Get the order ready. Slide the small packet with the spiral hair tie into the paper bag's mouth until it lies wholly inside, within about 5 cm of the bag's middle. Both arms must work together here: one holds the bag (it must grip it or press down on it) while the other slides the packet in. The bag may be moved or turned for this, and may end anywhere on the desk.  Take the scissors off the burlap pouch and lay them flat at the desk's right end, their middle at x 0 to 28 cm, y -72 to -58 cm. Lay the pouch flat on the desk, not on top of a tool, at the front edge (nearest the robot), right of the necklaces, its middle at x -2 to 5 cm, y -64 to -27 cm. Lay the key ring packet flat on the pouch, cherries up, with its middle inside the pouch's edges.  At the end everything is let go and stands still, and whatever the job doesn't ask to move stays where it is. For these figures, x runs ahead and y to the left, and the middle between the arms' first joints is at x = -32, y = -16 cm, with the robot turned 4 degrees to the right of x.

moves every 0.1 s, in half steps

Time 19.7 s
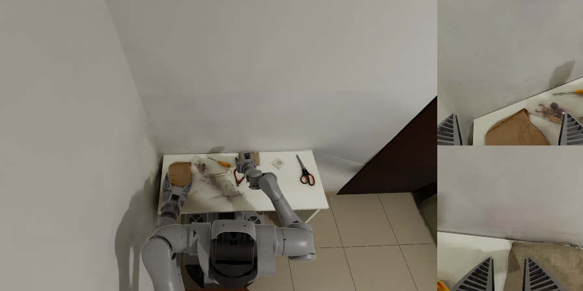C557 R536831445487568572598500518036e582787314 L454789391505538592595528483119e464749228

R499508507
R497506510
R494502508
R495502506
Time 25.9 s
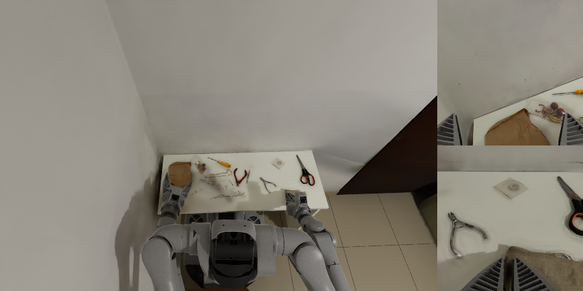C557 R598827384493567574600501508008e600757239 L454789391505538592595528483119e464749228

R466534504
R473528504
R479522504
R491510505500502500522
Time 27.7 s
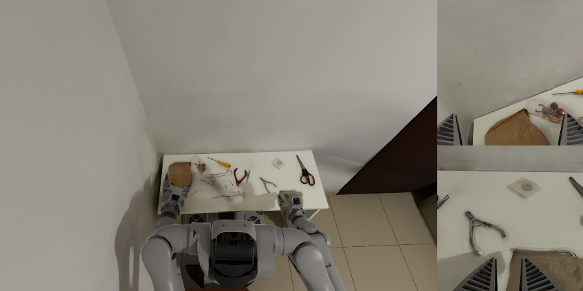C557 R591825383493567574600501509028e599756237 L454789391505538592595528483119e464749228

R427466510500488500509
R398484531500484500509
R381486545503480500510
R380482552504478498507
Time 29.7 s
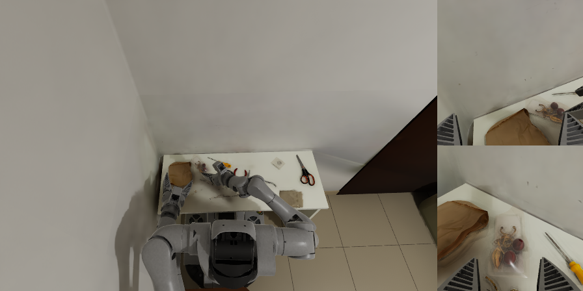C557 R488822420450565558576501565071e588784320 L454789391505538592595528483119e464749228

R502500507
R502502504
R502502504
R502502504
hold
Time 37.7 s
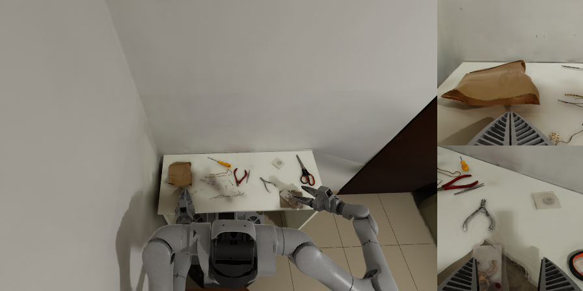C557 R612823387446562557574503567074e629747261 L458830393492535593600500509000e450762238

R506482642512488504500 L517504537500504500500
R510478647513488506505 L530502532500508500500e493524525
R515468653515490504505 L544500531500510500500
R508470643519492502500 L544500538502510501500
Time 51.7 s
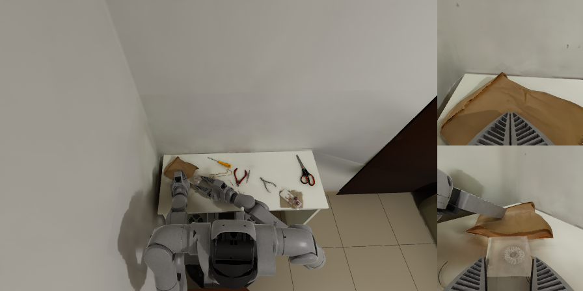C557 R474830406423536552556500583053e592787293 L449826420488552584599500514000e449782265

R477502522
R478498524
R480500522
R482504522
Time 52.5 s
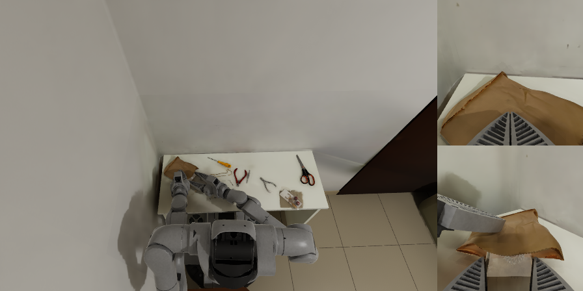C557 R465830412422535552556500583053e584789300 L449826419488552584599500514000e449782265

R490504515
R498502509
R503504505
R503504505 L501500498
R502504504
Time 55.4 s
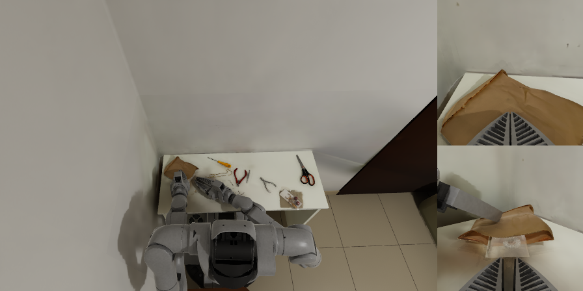C557 R471833409420527554556500583006e587788295 L449826419488553584599500514000e449782265

R495496503503500505488
R482496509
R473494514
R467490515 L500500500
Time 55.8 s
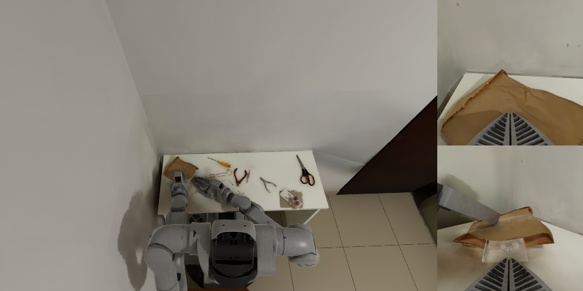C557 R469833411420525555557500582000e585789296 L449826419488553584599500514000e449782265

R470494514 L500502500
R471498513
R474498513
R474496513500500503500
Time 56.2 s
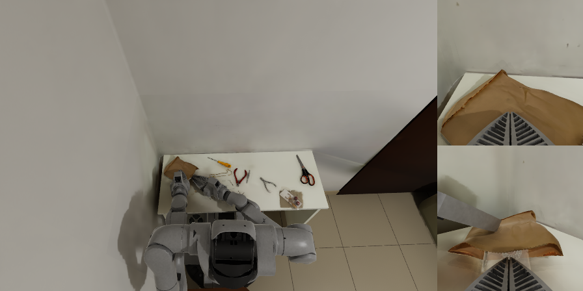C557 R464833414420525555556500583000e581789299 L449826419488553584599500514000e449782265

R476498511
R483494505
R490494500
R496494499 L499500502
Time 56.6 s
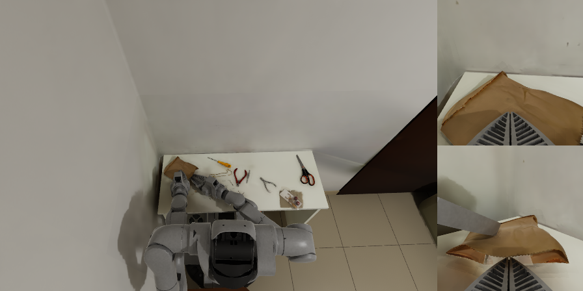C557 R461833416420525555557501582000e578790301 L449826419488553584599500514000e449782265

R496494499
R496494499
R497496497 L500500500
R497496497 L500502500
R497496497
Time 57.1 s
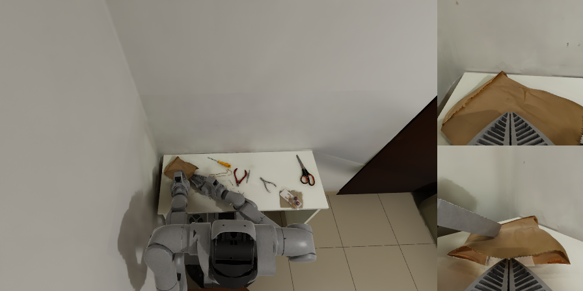C557 R461833416420524555557501582000e578790301 L449826419488553584599500514000e449782265

hold
hold
L498504499
hold
hold
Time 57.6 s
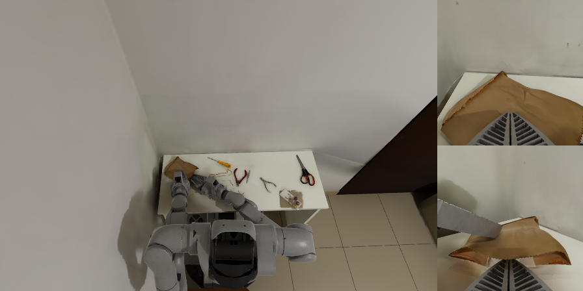C557 R461832416420524555557501582000e578790301 L449826419488553584599500514000e449782265

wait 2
R497500503
R492500507
R495502506 L500502500
R499500504
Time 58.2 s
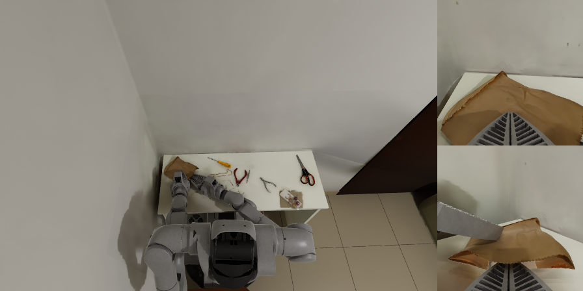C557 R459832416420524555556501583000e577790301 L449826419488553584599500514000e449782265

hold
hold
L500500500
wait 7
R516502490502500501500
R530502478
R541500472
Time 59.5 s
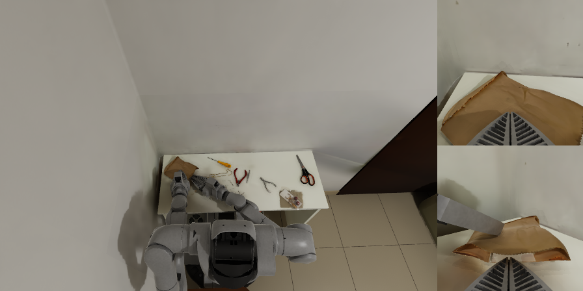C557 R463833414420523555556500583000e580789299 L449826419488553584599500514000e449782265

R544498471
R542498470
R542498470
R545494470502502501514 L501480493
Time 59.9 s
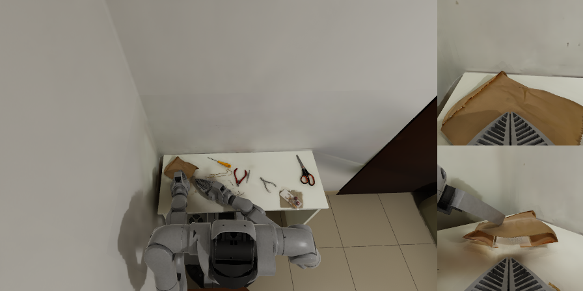C557 R471832408420523555557500583001e588788293 L449826419488553584599500514000e449782264

R545490470500502500510 L501460486
R546484468497500497534 L504444473501498498529
R550482471494500495528 L504442460501498498529
R547484471493500492537 L503450458500500500540
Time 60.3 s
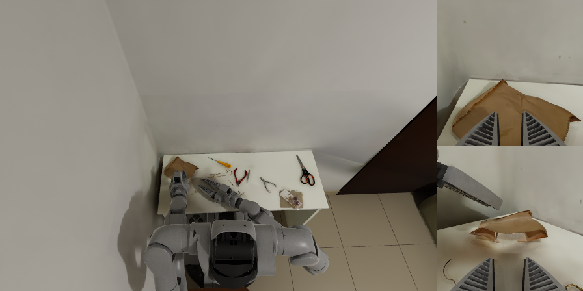C557 R479829403420525555557500582034e595785288 L450817414489553584599499514026e450780261

R542484470495500493525 L503456461500500500524
R525492482497500497512 L500474477502500501511
R509500492 L496490492
R506500499 L497494500
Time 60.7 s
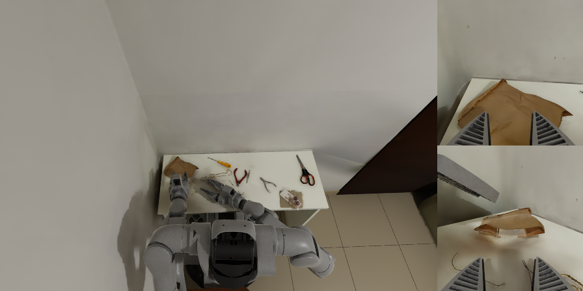C557 R484827399421529554556500583058e601783285 L450812409489554584599499513049e450778257

R504500501 L497492503
L496492505
L496492505
L497494503
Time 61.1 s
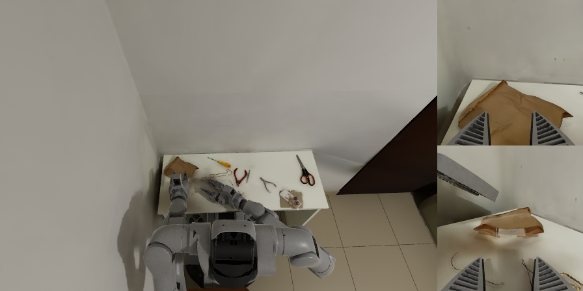C557 R484827399421529554557500582058e601782285 L450812409489553584599500514049e450778257

L499496502
hold
hold
hold
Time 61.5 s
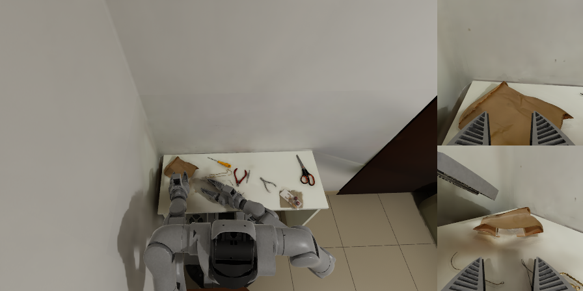C557 R484827399421529554557500582058e601782285 L450811409488553584599500514049e450778257

hold
hold
hold
hold
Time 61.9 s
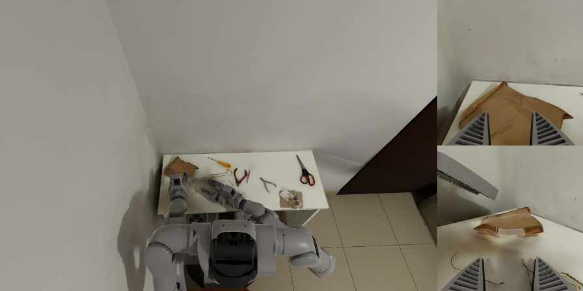C557 R484827399421529554557500582058e601782285 L450811409488553584599500514049e450778257

hold
hold
hold
hold
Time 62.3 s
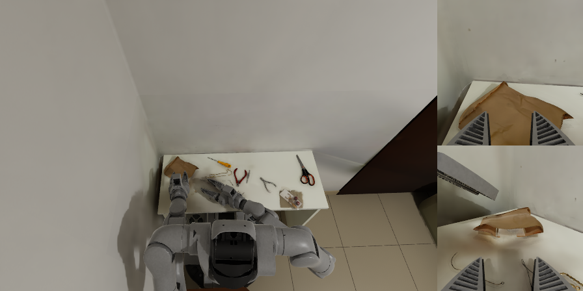C557 R484827399421529554557500582058e601782285 L450811409488553584599500514049e450778257

done
